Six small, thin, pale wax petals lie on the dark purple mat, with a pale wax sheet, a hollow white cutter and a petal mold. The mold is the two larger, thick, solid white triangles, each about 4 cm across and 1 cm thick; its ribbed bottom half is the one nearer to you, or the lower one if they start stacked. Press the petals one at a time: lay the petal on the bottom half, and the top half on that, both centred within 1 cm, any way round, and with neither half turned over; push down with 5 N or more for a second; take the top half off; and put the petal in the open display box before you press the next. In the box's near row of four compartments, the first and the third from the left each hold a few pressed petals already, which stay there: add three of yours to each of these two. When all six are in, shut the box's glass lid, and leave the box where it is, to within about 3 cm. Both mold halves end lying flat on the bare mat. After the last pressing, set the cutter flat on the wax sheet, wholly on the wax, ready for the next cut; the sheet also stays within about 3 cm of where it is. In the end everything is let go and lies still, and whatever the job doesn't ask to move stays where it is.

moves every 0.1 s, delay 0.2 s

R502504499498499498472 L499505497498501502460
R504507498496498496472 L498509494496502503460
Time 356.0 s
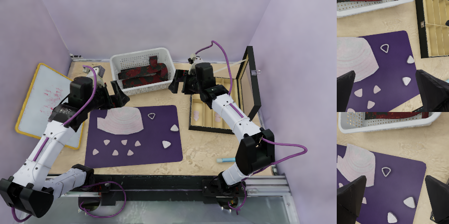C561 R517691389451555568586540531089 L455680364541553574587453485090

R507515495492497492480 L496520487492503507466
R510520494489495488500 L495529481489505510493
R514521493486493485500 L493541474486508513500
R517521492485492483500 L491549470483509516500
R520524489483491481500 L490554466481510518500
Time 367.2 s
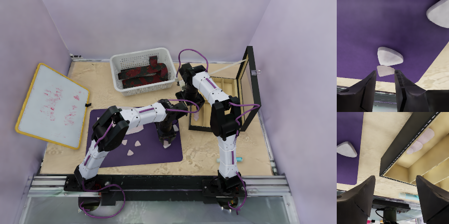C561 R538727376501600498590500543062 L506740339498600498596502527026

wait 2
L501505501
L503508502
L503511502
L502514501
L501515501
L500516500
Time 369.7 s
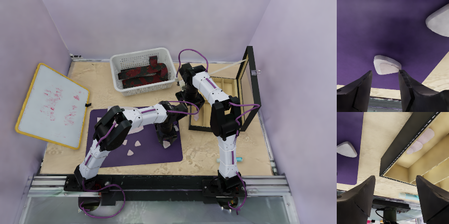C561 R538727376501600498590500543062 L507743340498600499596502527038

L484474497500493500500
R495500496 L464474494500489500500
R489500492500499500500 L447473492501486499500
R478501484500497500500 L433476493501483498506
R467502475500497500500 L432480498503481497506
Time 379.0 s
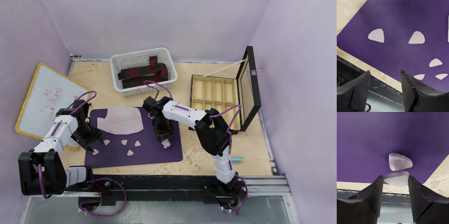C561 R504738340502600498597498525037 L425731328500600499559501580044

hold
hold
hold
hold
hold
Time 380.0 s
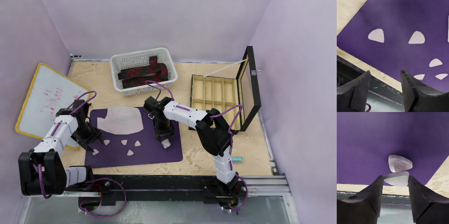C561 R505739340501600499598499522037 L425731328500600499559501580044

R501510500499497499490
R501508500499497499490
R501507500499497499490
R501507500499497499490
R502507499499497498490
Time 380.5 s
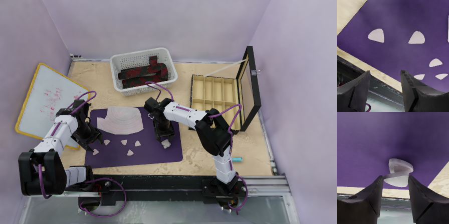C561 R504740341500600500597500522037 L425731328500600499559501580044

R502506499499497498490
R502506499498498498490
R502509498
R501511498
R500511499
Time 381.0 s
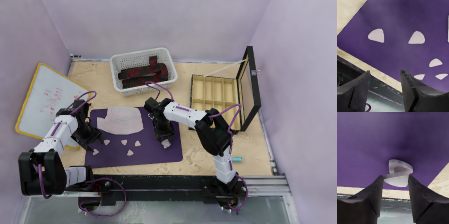C561 R504741341500600500597500525037 L425731328500600499559501580044

R500511500
R500511500
R500511500
R500511500
R499511500
R499511500
R499511500
R499511500
R499511500
R499511500
R499511500
R499511500
R499511500
R499511500
R499511500
R499511500
R499511500
R499511500
R499511500
R499511500
R499511500
R499511500
R499511500
R499506500
R499501500
R499496500
R499491500
R500485503
R500479508
R502477523
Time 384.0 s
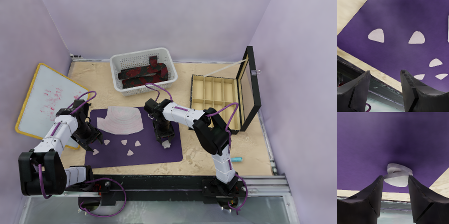C561 R505743340501600498597499525038 L425731328500600499559501580044

R504478537
R507491544
R510505542
R508514526
R503516514
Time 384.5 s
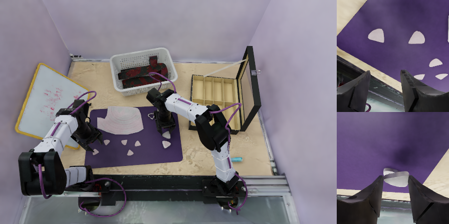C561 R506738352500600500597501523038 L425731328500600499559501580044

R499510505
R495505505502498502490
R495504503
R496506502
R497506500
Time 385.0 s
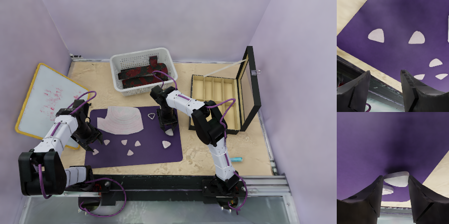C561 R509744357502600497597499524038 L425731328500600499559501580044

R498505499
R498504499
R499504498
R499502499500500499517
R499502498500500499517
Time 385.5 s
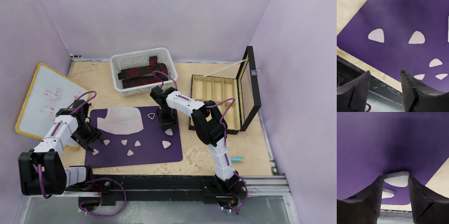C561 R508745358501600499597500525038 L425731328500600499559501580044

R499502498500500499515
R499501498
R499501499
R499501499
hold
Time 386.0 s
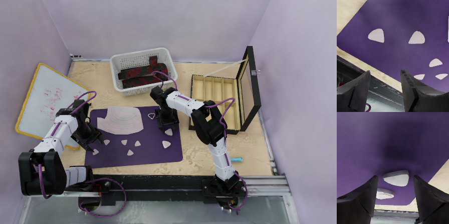C561 R508745358501600498597500525053 L425731328500600499559501580044

R499493499
R499485500
R500478501
R499471502
R498466494502499500500
R497464484503498500500
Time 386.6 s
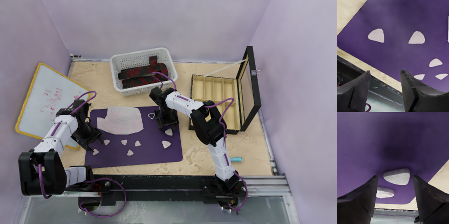C561 R508745356502600497597499525053 L425731328500600499559501580044

R497470466503497500500
R497475454504497500500
R500486458504497500480
R497495473505498500480
R497497493505501502485
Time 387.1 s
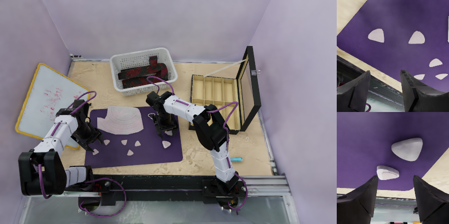C561 R508739344505600495595497531051 L425731328500600499559501580044

R498495504505503502500
R498491508505503503500
R498489508505503502500
R499489507505502502500
R500489506504502502500
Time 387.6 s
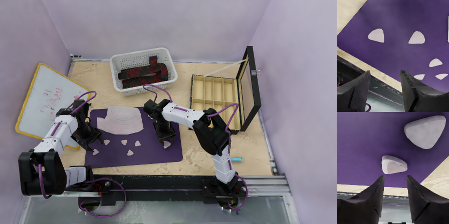C561 R507741338506600496594496534034 L425731328500600499559501580044

R500489506504502502500
R500490505503501502500
R500495502
hold
R501502499
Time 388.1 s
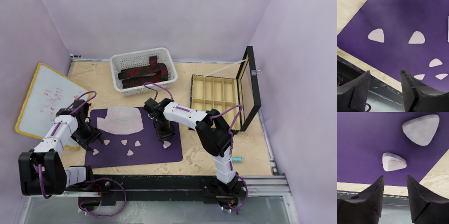C561 R507738340504600500595496532034 L425731328500600499559501580044

R502502499
R501502499
R501502499
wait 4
R501507499499503500500
R501511499499505500500
R501512500499506500500
R499511502500505501500
R498511503500504501500
R498510502
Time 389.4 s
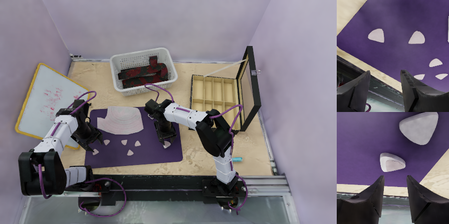C561 R508740339505600499595496530034 L425731328500600499559501580044

R498508502
R499507501
R499507501
R500506500
R500506500
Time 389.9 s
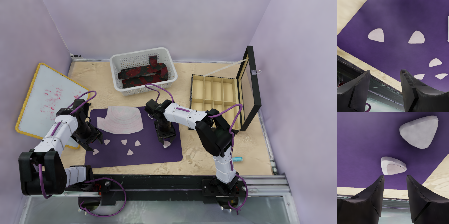C561 R507741339503600500596497528034 L425731328500600499559501580044

R500506500
R500505500
R500505500
R499506500
R499507499
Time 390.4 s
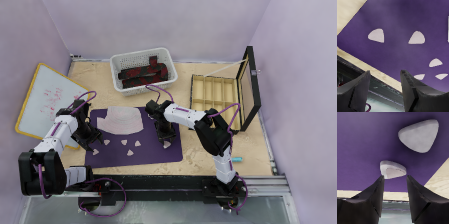C561 R508743340504600500596496527034 L425731328500600499559501580044

R499506499
R499504499
R499502499
R499502499
R499502499
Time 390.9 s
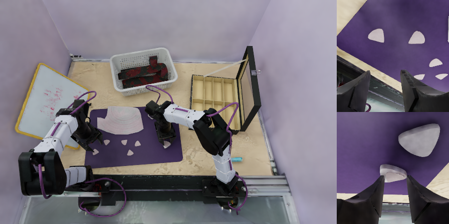C561 R508744340504600500596496527034 L425731328500600499559501580044

R499502499
R499502499
R499502499
R500502499
R500502499
R500502499
R500502500500500500494
R500502500500500500494
R500502499500499500488
R502502499500499499488
R502502500500499499488
R502502500500499499488
R502501500500500499494
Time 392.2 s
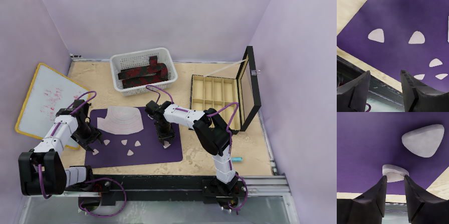C561 R507744339503600499596498527026 L425731328500600499559501580044

R503502500500499499494
R502495500500499499494 L496505499
R502488500500499499504 L492510498
R502482500 L487520495
R502476500 L483527495501500499500
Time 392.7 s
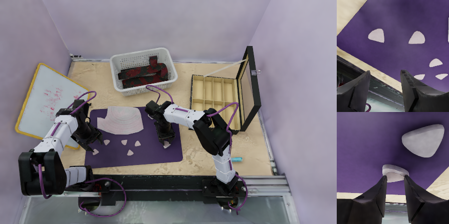C561 R507744339503600499596498527026 L425732328500600499559501581044

R502468501501495499500 L486528498
R502460503501491500500 L489524502503503499500
R504452510502484501500 L495515507504504500500
R508447515502477502500 L497507508505503500500
R518449523502472502500 L498503507504502500500
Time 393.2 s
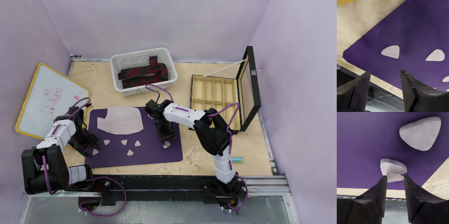C561 R508741339505600497596496529026 L420741324501600496557503582044

R526453530502470502500 L499501505503502500500
R534461537502468502500 L499501503
R538467541502467502500 L499501502
R538472544502466502500
R538476545502465502500
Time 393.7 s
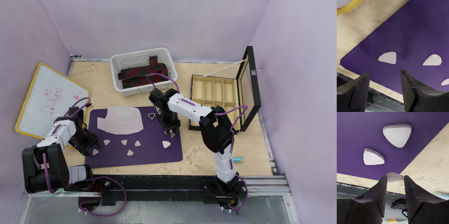C561 R515733349504600497584498554026 L420742326500600499559501581044

R537479545501464502500
R537484545500463501500
R537486544500463500500
R537486544500463500500
R539485546500464501500
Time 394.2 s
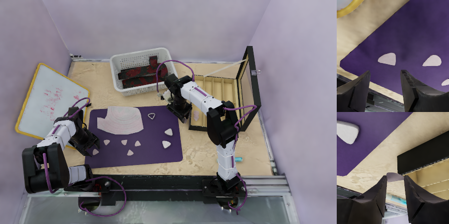C561 R530729367502600499562499578026 L419742326501600499559500580044

R540485549500464501500
R535489542500466501500
R528492533499467501500
R514493517499472501500
R505492509499477501500
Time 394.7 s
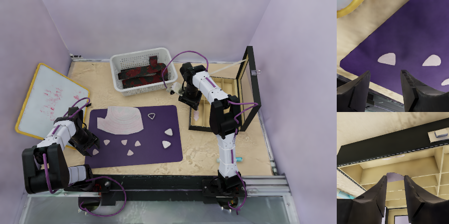C561 R545730386502600499532500595026 L419742326501600500559500580044

R498489504500484501500
R497488502501489501500
R497488501501493501500
R496488500501494501500
R496488500501495501500
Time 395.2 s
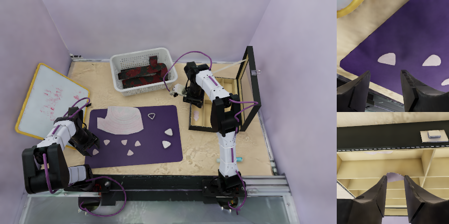C561 R549731389503600498514501599026 L419742326501600500559500580044

R496488500501496501500
R497488500501497501500
R496489500
R496489500
R497491501
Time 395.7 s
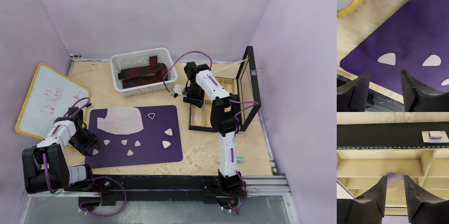C561 R549731389503600498511502599026 L419742326501600500559500580044

R498493501
R499494501
R500495501
R500495501
R500496500
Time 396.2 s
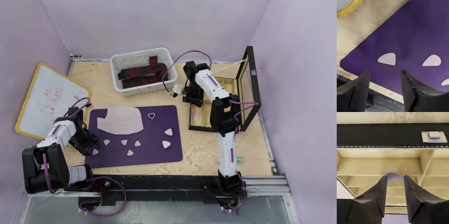C561 R548730389502600498509502600026 L419742326501600500559500580044

R500498500
hold
hold
R501503500
R501503500
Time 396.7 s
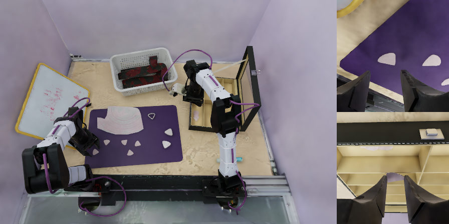C561 R548728389502600499509500600026 L419742326501600500559500580044

R501502500
R501502500
R501502500
R501502500
R501502500
R498504504 L499505500
R496505508 L498509500
R496507508 L499512500
R497511506 L499512502
R499518500496500499500 L499508504
R499520500496500499500 L499505505
R499524500496500499500 L499503504
R499529500497500499500 L499502503
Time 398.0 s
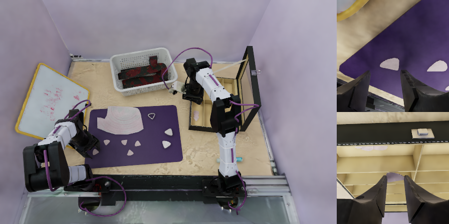C561 R547727391501600502509498600026 L419745325501600499559501581044

R500533499497500499500 L499502502
R500536498496500499500 L499502502
R500530498496500499500 L499502502
R500528499497500499500
R500528498497500499500
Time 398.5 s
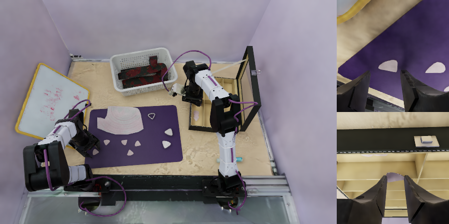C561 R547731391501600501509499600026 L419746326501600500559500581044

R501528497496500499500
R500526497496500499500 L500503500
R500525498497500499500 L500506500
R501525496496500499500 L500508499
R501524495496500499500 L500506500
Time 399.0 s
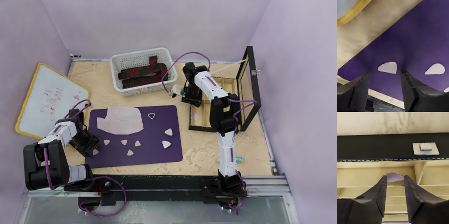C561 R547734392501600502510498600026 L419746326501600500559500581044

R501521496496500499500 L500504500
R501520496496500499500 L501504500
R501519496496500499500 L501504500
R501519495496500499500 L501504500
R501517495496500499500 L501504500
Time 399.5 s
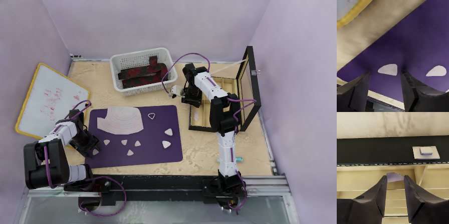C561 R547736392500600502510498600026 L419747326501600499559500581044

R501512496497500499500 L501504500
R500504499 L501504500
L501504500
R500498500 L501504500
R500498500 L501504500
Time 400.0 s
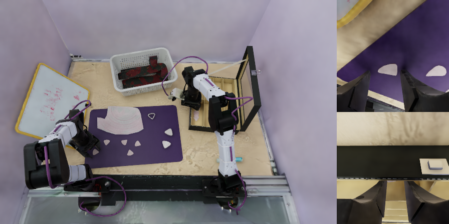C561 R547741391501600498510502600026 L419747326501600499559500581044

R500498500 L501504500
R500498500 L501504500
R500498500 L501504500
R500498500 L501504500
L501504500
R500498500 L501504500
R500498501 L501504500
R500498501 L501504500
R500498501 L501504500
R500498501 L501504500
R500498501 L501504500
R500498501 L501504500
L501504500
L501504500
L501504500
R500498501500500500514 L501504500500499500494
R500498501500500500507 L501504500500499500494
R500498501500500500505 L501504500500499500494
R500498501 L501504500500499500488
R500498501 L501504500500499500494
